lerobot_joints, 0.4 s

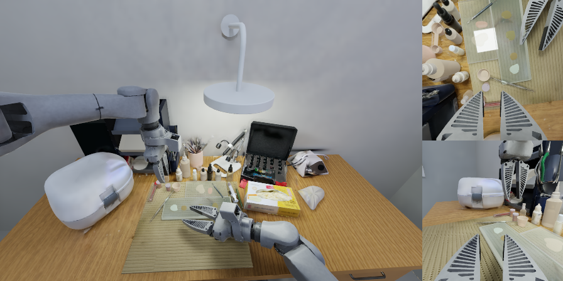R joints -84 -18 -18 -96 2 4 46, 268 101 39, 37 90 -24, 92 -38 0, 50. L joints -11 50 92 -94 -4 38 -78, 398 217 111, -1 -4 -100, -99 11 1, 36. Base. Camera -113 26 637, 83 -1 -56, 0 -100 1
{"right_j1.pos": -84.4, "right_j2.pos": -18.1, "right_j3.pos": -18.0, "right_j4.pos": -96.3, "right_j5.pos": 2.1, "right_j6.pos": 3.7, "right_j7.pos": 46.3, "right_grip.pos": 41, "left_j1.pos": -11.5, "left_j2.pos": 49.5, "left_j3.pos": 92.3, "left_j4.pos": -94.3, "left_j5.pos": -3.6, "left_j6.pos": 38.2, "left_j7.pos": -77.6, "left_grip.pos": 30, "forward.pos": 0.0, "left.pos": 0.0, "turn_left.pos": 0.0}

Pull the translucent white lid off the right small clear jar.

{"right_j1.pos": -84.4, "right_j2.pos": -18.1, "right_j3.pos": -18.0, "right_j4.pos": -96.3, "right_j5.pos": 2.1, "right_j6.pos": 3.7, "right_j7.pos": 46.3, "right_grip.pos": 41, "left_j1.pos": -15.6, "left_j2.pos": 46.0, "left_j3.pos": 100.3, "left_j4.pos": -90.2, "left_j5.pos": -7.3, "left_j6.pos": 34.8, "left_j7.pos": -73.6, "left_grip.pos": 30, "forward.pos": -0.1, "left.pos": 0.0, "turn_left.pos": 0.0}
